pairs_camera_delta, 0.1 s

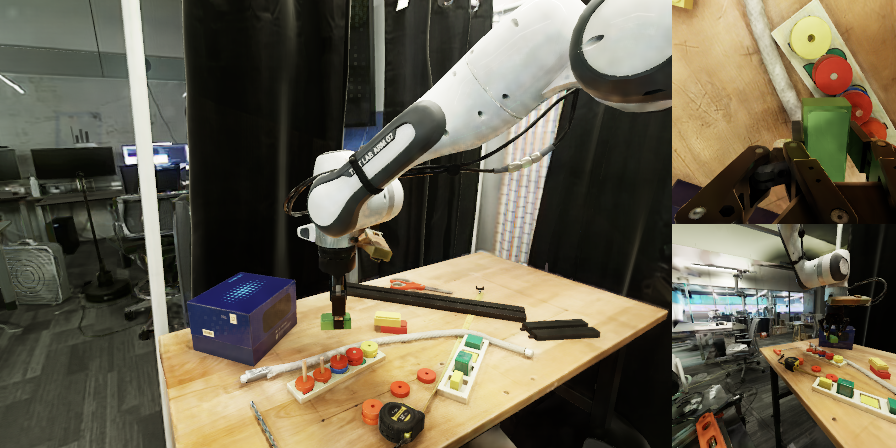R 5 201 754, 3 97 24, 3 24 -97, 32. Camera 482, -2 -97 -25

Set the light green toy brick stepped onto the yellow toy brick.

position x=+25 y=-12 z=+21 rotation rx=+0.4 ry=+1.8 rz=+1.0 grip=-32
